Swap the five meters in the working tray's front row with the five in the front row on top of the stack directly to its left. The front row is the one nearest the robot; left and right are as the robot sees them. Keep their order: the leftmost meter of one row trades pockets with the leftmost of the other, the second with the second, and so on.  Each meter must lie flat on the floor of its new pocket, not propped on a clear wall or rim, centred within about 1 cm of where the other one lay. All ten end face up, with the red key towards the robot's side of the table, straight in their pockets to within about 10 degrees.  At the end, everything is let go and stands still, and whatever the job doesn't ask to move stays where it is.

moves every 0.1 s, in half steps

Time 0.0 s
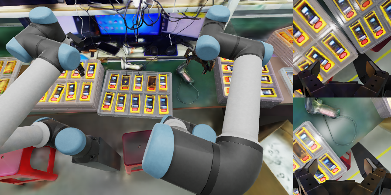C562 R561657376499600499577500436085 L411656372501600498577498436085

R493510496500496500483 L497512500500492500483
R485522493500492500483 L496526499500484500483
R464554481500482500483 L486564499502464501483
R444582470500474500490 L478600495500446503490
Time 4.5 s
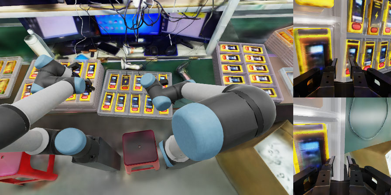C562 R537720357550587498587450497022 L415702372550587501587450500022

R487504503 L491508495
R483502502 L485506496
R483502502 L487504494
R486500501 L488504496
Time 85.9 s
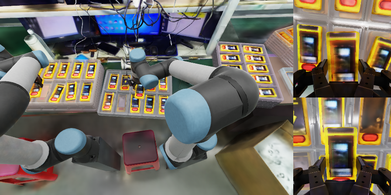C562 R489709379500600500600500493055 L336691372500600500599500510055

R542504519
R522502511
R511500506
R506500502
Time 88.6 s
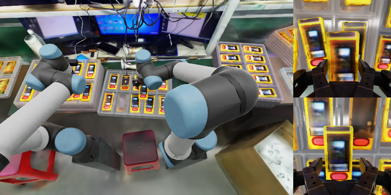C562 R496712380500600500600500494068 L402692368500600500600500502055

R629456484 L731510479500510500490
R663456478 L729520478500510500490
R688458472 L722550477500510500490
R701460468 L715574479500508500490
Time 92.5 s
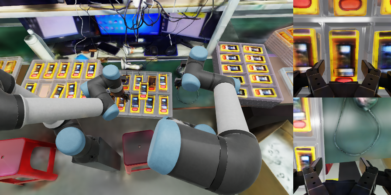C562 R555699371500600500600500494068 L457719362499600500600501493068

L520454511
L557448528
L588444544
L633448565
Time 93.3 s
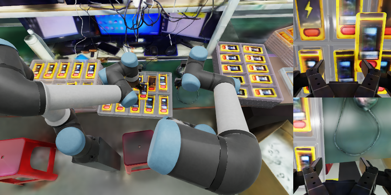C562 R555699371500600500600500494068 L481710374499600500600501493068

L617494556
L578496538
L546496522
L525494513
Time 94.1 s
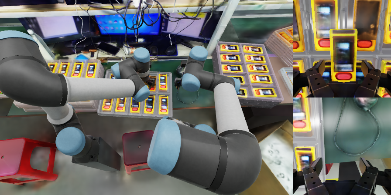C562 R555699371500600500600500494068 L493710380500600500600500493068

L502496501
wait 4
L500508503
L501518506
L501530508
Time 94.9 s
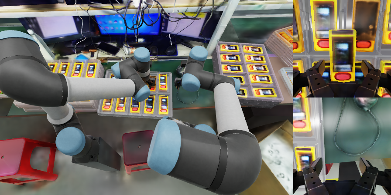C562 R555699371500600500600500494068 L494710381500600500600500493068

L499542507
L498546506
L495548503
L494540501
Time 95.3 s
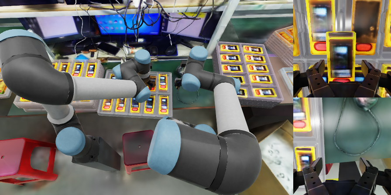C562 R555699371500600500600500494068 L494714381500600500600500493068

L493534499
L493524499
L493518499
L493512499500498500480
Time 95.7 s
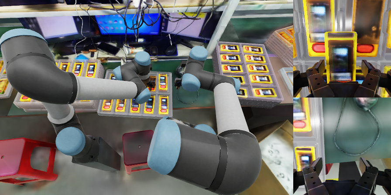C562 R555699371500600500600500494068 L494717381500600500600500493068

L493508499500498500480
L493506499500498500478
L493504499
L494500501499500502487
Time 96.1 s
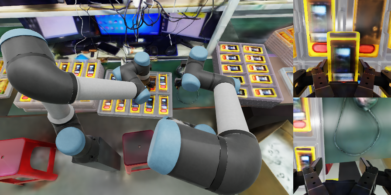C562 R555699371500600500600500494068 L494717381501600500600499494055

L496496499499500502490
L496480499499500502489
L496466499499500502489
L497458500
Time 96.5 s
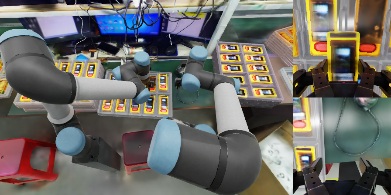C562 R555699371500600500600500494068 L493716381500600500600500494055

L502452501
R487502497 L490452502
R475504495 L479456501
R441512490 L437450498
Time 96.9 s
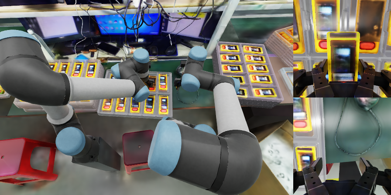C562 R554699371500600500600500494068 L492711381499600499600501494055

R408518487 L400446496
R367528479500498500500 L354438492
R335534474 L320434490
R312540471500496500500 L296430488501498498490
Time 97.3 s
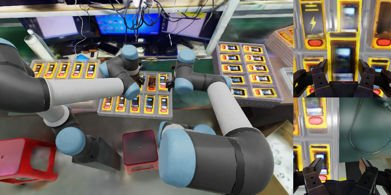C562 R540702369500600500600500495068 L476705380500600500600500494055

R299542468 L282428485
R293544466500496500500 L275430484
R289542467 L274430483
R289542467500496500500 L269440482500498500490
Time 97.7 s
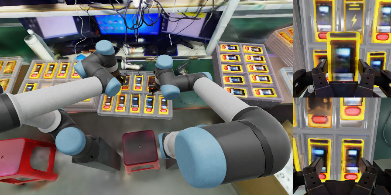C562 R516707366500600500600500496068 L449697379500600500600500495055

R286542468 L268450481
R302538470500496500500 L265466481500496500490
R315536473 L263480480
R353528478 L263490480
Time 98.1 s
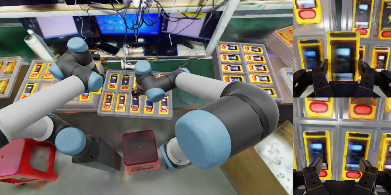C562 R492712362500600499600500498068 L421692377500600500600500496055

R385522483 L263496480
R425514491 L263498480500498500490
R455508495 L262500479
R476502498 L261502480500496500490
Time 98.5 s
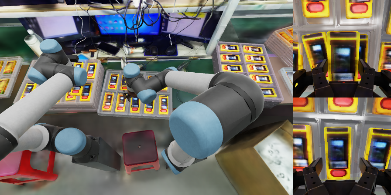C562 R481714360500600499600500498068 L393693375500600499600500497055

R487500500 L261500483
R492498501 L260500485
R493498502 L260498485
R496498502 L274498486
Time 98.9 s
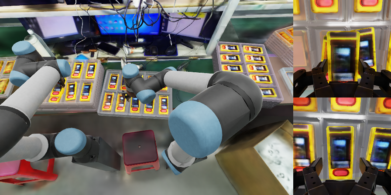C562 R480715360500600499600500498068 L364693373500600499600500499055

L286498488
L327498491
L363496494
L410496496
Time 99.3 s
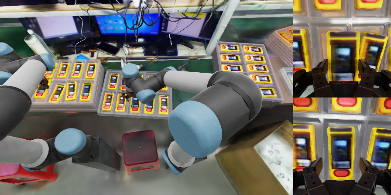C562 R480714360500600500600500498068 L342694372501600499600499499055

L446494500
L470494502
L485494503
L491494505
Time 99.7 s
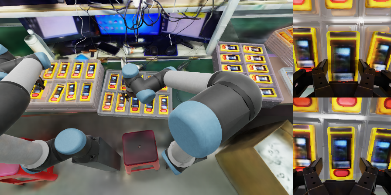C562 R480714360500600500600500498068 L338694371501600499600499499055

L493492505
L496494505
L497494503
hold
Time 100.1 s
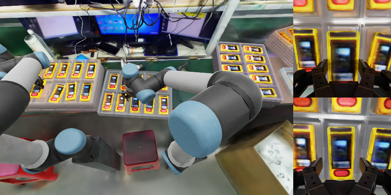C562 R480714360500600500600500498068 L337693372500600500600500499055

hold
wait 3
L501512498500498500490
L501524498
L500540497
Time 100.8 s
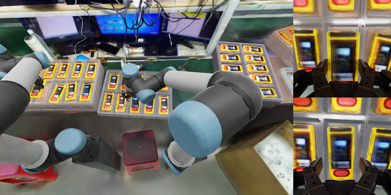C562 R480714360500600500600500498068 L337694372500600500600500499055

L501556496
L501562496
L501564496
L501554496
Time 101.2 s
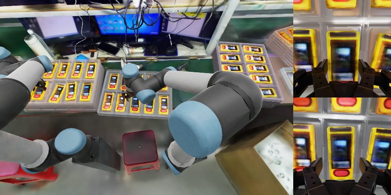C562 R480714360500600500600500498068 L337700372500600500600500499055

L501544496
L501532496
L501522496
L501516496
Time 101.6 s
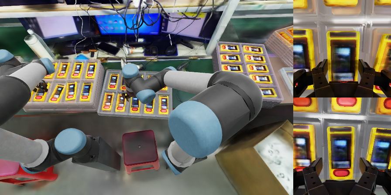C562 R480714360500600500600500498068 L337703372500600500600500499055

L501512496
L501508496500498500514
L501506496500498500513
L503488497500498500513
